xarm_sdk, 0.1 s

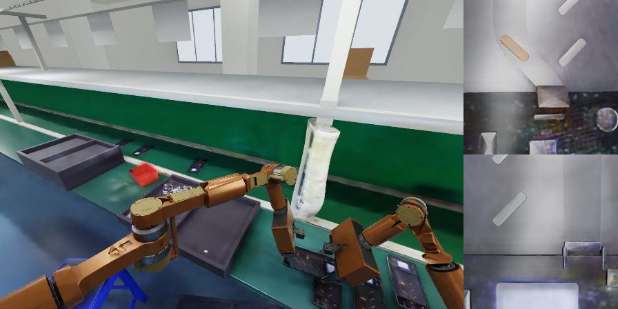R 553 -279 70, 13 44 -89, 96 -29 -1, 79. L 588 -186 87, -27 -30 -92, -94 28 18, 84. Base. Camera 201 2 660, 88 1 -48, 0 -100 -2
right.set_servo_cartesian([553.2, -278.5, 70.1, -179.3, -27.5, 72.6])
right.set_gripper_position(802)
left.set_servo_cartesian([588.3, -185.5, 86.9, 168.7, -20.8, -102.3])
left.set_gripper_position(850)
base.move(0.0, 0.0, 0.0)

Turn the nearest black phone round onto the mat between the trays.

right.set_servo_cartesian([550.9, -277.1, 69.5, -179.2, -27.5, 73.0])
right.set_gripper_position(690)
left.set_servo_cartesian([577.1, -187.9, 85.2, 171.8, -20.6, -103.4])
base.move(0.0, 0.0, -0.1)
